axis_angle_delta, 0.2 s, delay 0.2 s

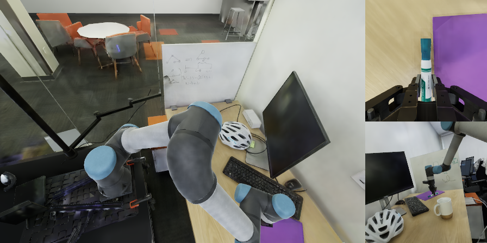R 619 -338 47, 0 0 -100, 71 -71 0, 17. Camera 199 -349 913, 24 63 -74, 95 -30 5

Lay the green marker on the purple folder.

position: 1.3 -12.7 0.0; rotation: 0.00 0.00 1.00 20.2; gripper: 0.0
